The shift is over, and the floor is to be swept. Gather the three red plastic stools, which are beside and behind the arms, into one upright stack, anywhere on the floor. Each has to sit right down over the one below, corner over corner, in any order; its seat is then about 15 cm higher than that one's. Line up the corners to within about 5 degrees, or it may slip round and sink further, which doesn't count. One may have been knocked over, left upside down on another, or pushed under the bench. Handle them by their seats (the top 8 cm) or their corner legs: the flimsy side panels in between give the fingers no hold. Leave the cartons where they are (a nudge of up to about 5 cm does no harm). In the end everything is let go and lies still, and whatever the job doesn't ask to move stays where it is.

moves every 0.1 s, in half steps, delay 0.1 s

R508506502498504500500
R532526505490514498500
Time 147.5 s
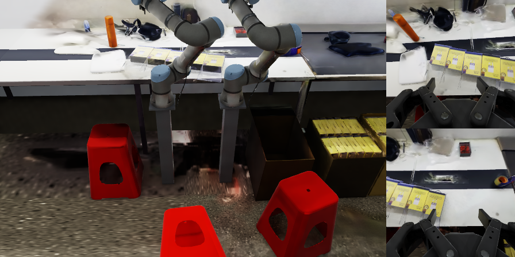C538 R578677777500587550600499502088 L439676771497587549600503500087

R566554507480530493500
R604584505470544489500
R638606494463558486500
R671626472453570484500
R693640441445578481500
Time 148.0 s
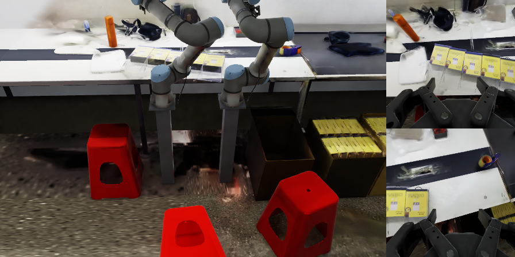C538 R599694777519594528596489473088 L439676771497587549600503500087

R707644408441584481500
R708644368437586481500
R700642329433588483500
R682634294429586485500
R655624269428582489500
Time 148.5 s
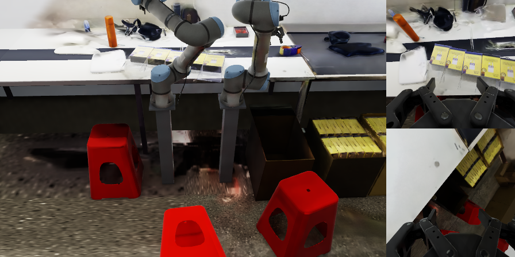C538 R645727749530587462557452434088 L439676771497587549600503500087

R624610251428574493500
R590598246430568497500
R560586251434560501500
R533574269442552505500
R510562290447542510500
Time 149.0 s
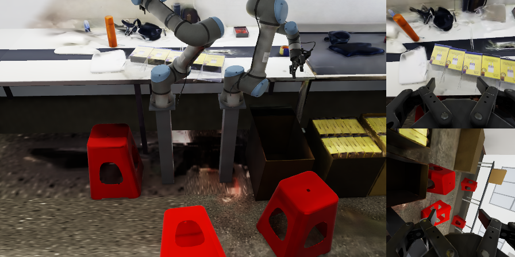C538 R669751692496550413520415451088 L439676771497587549600503500087

R494550320455534512500
R485540353465526512500
R485530393476518509500
R489518435486510505500
R495508472494504502500
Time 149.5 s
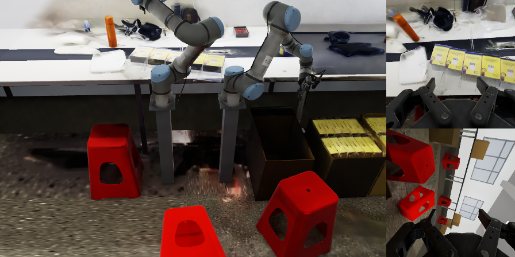C538 R667761655472520406519405474088 L439676771497587549600503500087

R498502492
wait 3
R498502496500502500500
R496506490500508498500
R491514478500516494500
R488522465502524492500
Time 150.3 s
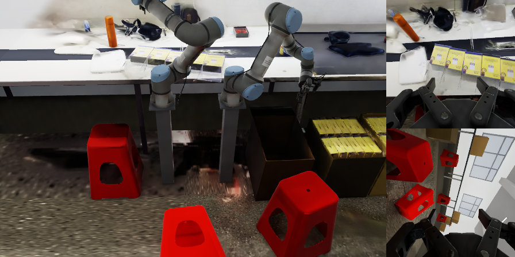C538 R666762653469519407517405474088 L439676771497587549600503500087

R482532453503530488500
R477538445503538486500
R471546435503546484500
R465554426503554482500
R460562420501560480500
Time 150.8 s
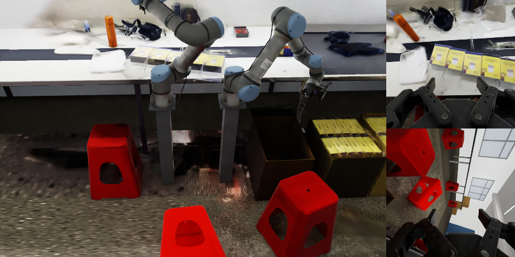C538 R661770641446525420499405470088 L439676771497587549600503500087

R454568418499564478500
R450574414499570478500
R446580409497576476500
R440586405495580476500
R436590403493584476500
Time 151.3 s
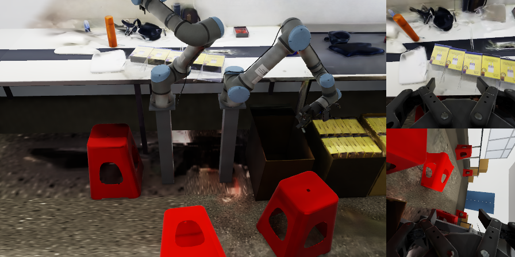C538 R648789619415539464465408483088 L439676771497587549600503500087

R433596401493586478500
R429598399491590478500
R423602396489594479500
R419602394487596479500
R413604392487598481500
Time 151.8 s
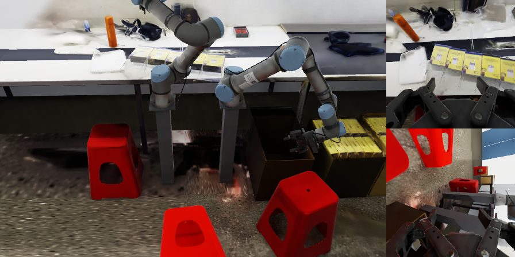C538 R633810597417552517450415518088 L439676771497587549600503500087

R403602389487598483500
R395600389487598485500
R385598389487598485500
R377596390487598485500
R365594394489596487500
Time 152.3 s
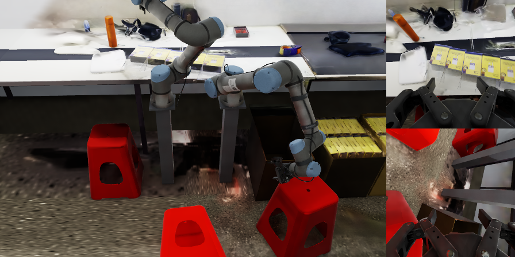C538 R609833572458566563472425560088 L439676771497587549600503500087

R355590399488594489500
R344584405488592489500
R336578414488590489500
R329572426490588490500
R325568438490582490500
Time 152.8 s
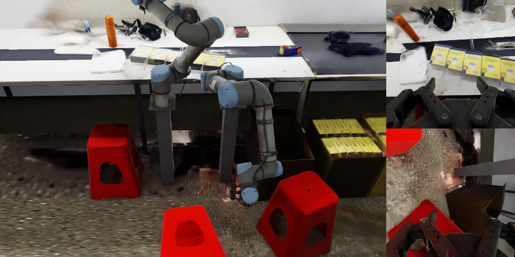C538 R574853550515573566517432571088 L439676771497587549600503500087

R324562450490578492500
R323556464490574492500
R331548476492568492500
R336542486492562492500
R350538495494556492500
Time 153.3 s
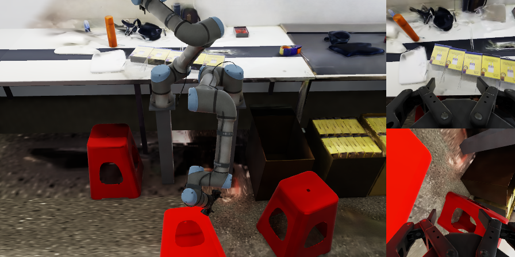C538 R534866541554575539552434555088 L439676771497587549600503500087

R362532504494550494500
R379528508494544494500
R397522511494536496500
R419516512496530496500
R442510509496520498500
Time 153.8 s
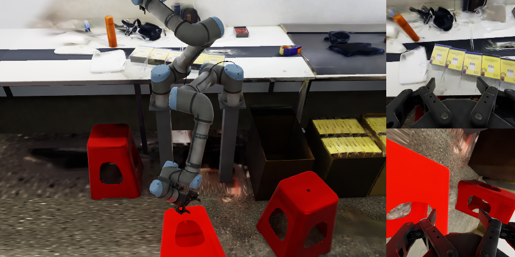C538 R505873542567573514565433536088 L439676771497587549600503500087

R466506506498512498500
R486504501
hold
hold
hold
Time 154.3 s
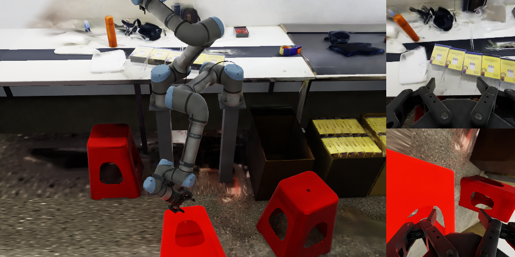C538 R499874543569572508567433532088 L439676771497587549600503500087

hold
R514518495
R551562484496504498500
R597614476494506498500
R629640482492506496500
R628632494492504494500
R594592504494502494500
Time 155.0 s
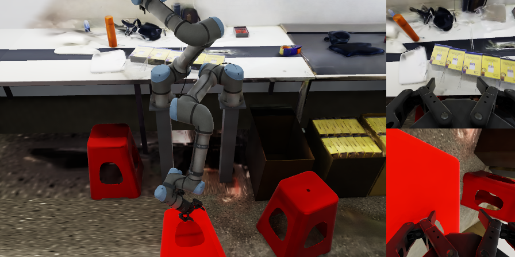C538 R519897540571571502566433532088 L439676771497587549600503500087

R544542504
R512508501
hold
hold
hold
R500500500500500500467
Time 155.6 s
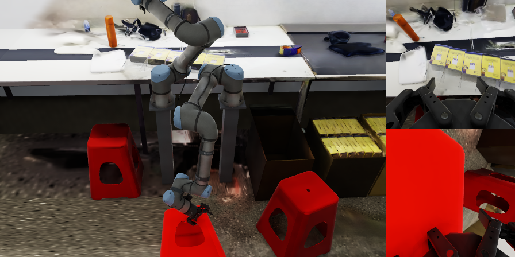C538 R525902541572570501565432533088 L439676771497587549600503500087

R500500502500500500467
R498500504500500500468
R498500504500500500484
R498500504500500500487
R496500504500500500488
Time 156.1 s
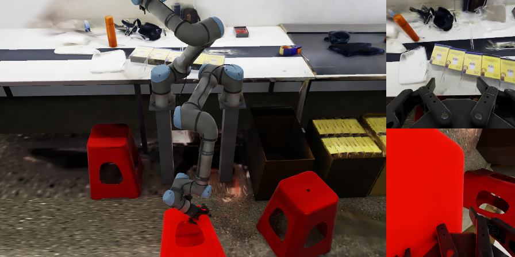C538 R525902542572570502565432533053 L439676771497587549600503500087

R496500504498500502489
R496500504
R498500502500500500460
R498498500500500500460
R496498498500500500461
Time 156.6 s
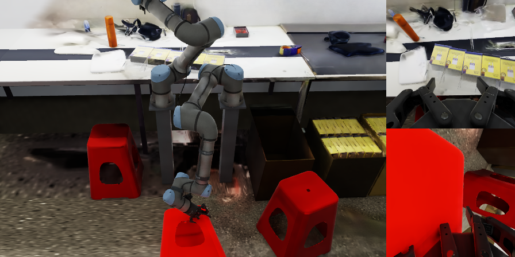C538 R525902542572570501566432533033 L439676771497587549600503500087

R498500502500500500475
R496500500500500500475
R498500500500500500475
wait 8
R500470502498498500490
R502438504494496500490
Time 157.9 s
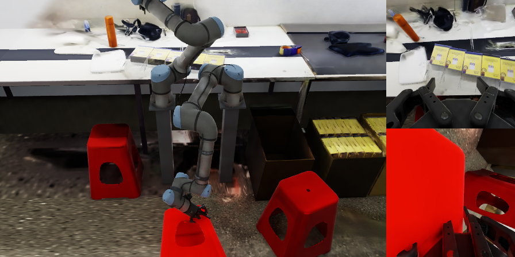C538 R524902543572570502566432533026 L439676771497587549600503500087

R505420514500488504490
R509424520508482508490
R516418539517472513490
R520406547517468513490
R518396549517464513490
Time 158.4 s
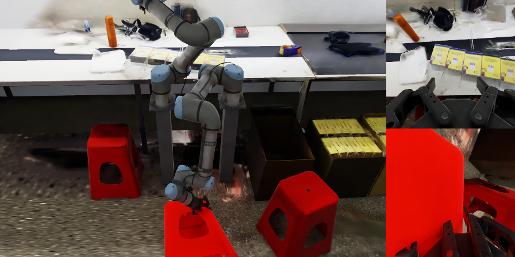C538 R527886549567573515564433538026 L439676771497587549600503500087

R516398547519464513490
R512396547520464511490
R510396545520464509490
R506394540520464507490
R504392538522462507490
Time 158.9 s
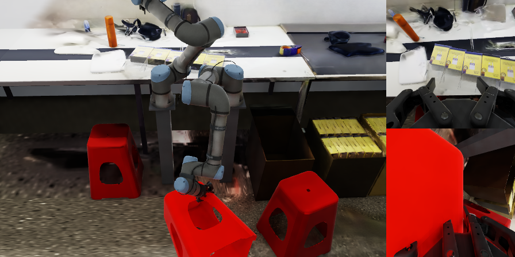C538 R529863561552573544558432545026 L439676771497587549600503500087

R500392534522464505490
R499392530524464503490
R497394524524466501490
R497394518524466501490
R499394514526468501490
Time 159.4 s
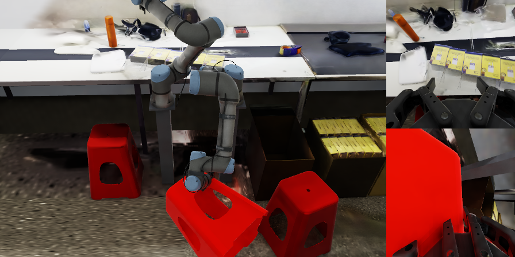C538 R529839569533563570547424546027 L439676771497587549600503500087

R500394510528468501490
R502394506530468501490
R504394504530470503490
R510394500530470505490
R512396497532472507490
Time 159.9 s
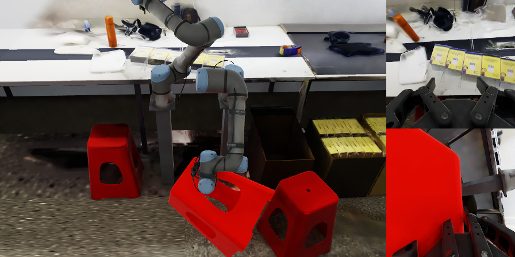C538 R529813571510542590537414536027 L439676771497587549600503500087

R520398493532474511490
R524400491531474513490
R534402492529476519490
R539404490527476521490
R551410490523478529490
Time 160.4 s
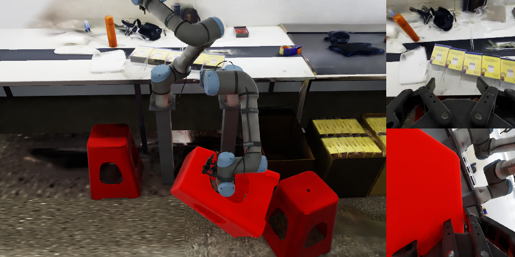C538 R535792570489521597540412524027 L439676771497587549600503500087

R556416493519478531490
R564424493512478537490
R566426495508478536490
R568428493500478536490
R570430493496476536490
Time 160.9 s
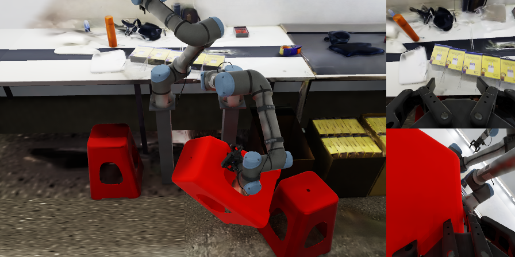C538 R548774568469504595559422522027 L439676771497587549600503500087

R570434495490474534490
R570438497488474533490
R568442501485474529490
R566446501485472529490
R564448505483470527490
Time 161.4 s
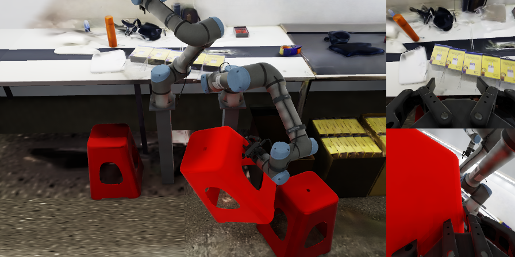C538 R564760567450501586570442541027 L439676771497587549600503500087

R562450505483470525490
R560454507481470523490
R558456505481470521490
R554460507479468519490
R552462506479466517471
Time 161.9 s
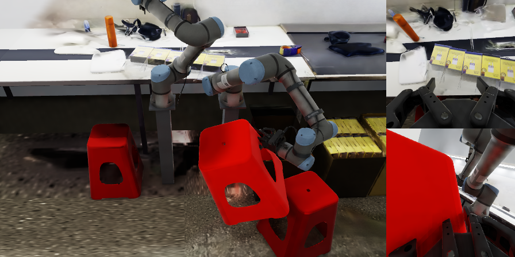C538 R579750568428502570565465567030 L439676771497587549600503500087

R540472508483472513471
R528482505490478508471
R518488503494484504490
R516488503494486504490
R516490503494488504490
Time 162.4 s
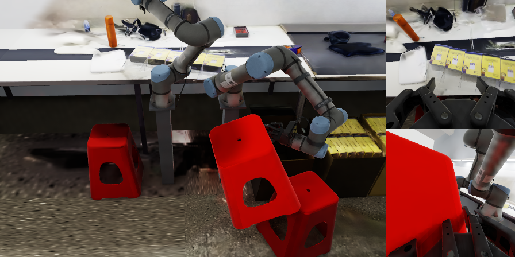C538 R585746569418502557554475580030 L439676771497587549600503500087

R512490503494490504490
R512492503494490504490
R510492502494492502490
R512492503496492502490
R510492502496492502490
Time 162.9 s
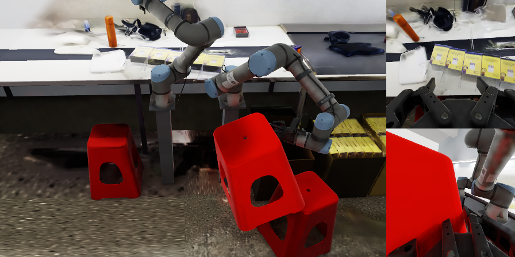C538 R588745569413502550548480585030 L439676771497587549600503500087

R510492502498492502490
R508492502498492502490
R508494500498494502490
R506494502496494502490
R506494502
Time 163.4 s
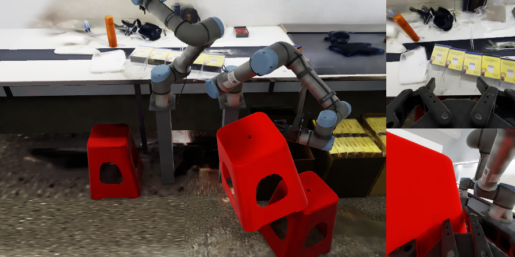C538 R590744569411502545544482588030 L439676771497587549600503500087

R506494502498496500490
R504496500
R504496500498496500490
R504496502498496502490
R506494502496494502490
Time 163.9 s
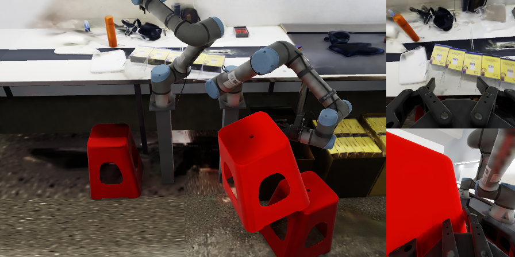C538 R591743569409502542541483589030 L439676771497587549600503500087

R506494502
R504494502498496500490
R504496502498496500490
R506496502498494500490
R506496500498494502490
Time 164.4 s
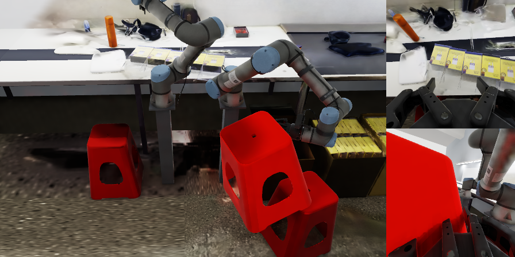C538 R592743570408502539538485591030 L439676771497587549600503500087

R504496500
R502496500
R500496502
R500496502
hold
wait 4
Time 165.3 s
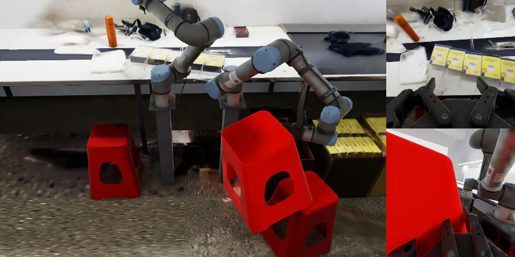C538 R592742570407502537536485592030 L439676771497587549600503500087

hold
R500500500498496502490
R500498500496484508490
R500496496491466514490
R502494492489448522490
R511494484485432523490
R521496479483420523490
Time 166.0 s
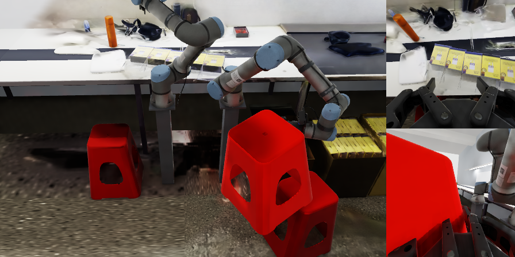C538 R592741569401494514515493599030 L439676771497587549600503500087

R537500476481410517490
R551506478483406513490
R565516483488404505490
R571524489494406502490
R572532499498412496490
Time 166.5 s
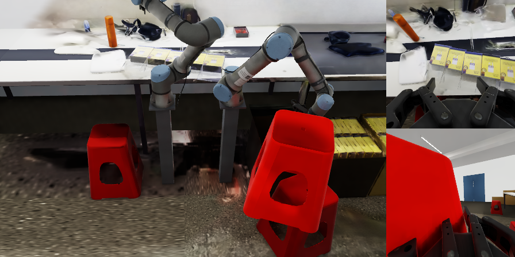C538 R603743564418480447445504583031 L439676771497587549600503500087

R568534507502424494490
R559534513504438492490
R545530514506454492490
R528520511504470494490
R512508507502488496490
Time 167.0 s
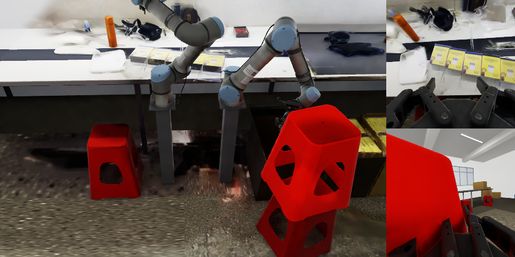C538 R616750566455485412411505544031 L439676771497587549600503500087

R502502500
hold
hold
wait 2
R504510498
R518536497
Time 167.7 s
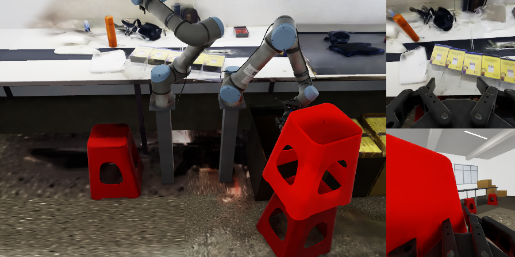C538 R617750566458486410409506541031 L439676771497587549600503500087

R536574494500498500490
R549614490
R554648491498496502490
R548678492
R534698496498496502490
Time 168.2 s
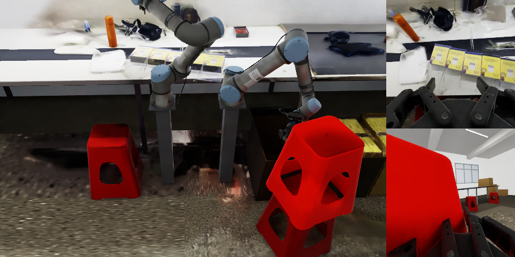C538 R626773565459485410409506540031 L439676771497587549600503500087

R516710499
R500708502498496500490
R482696507
R472668509498496500490
R470630509
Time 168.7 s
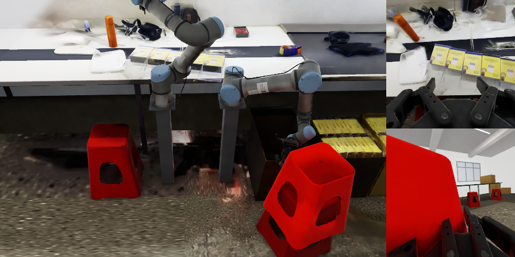C538 R627823565461484409408507538031 L439676771497587549600503500087

R478582505
R490536504
R498510502
hold
hold
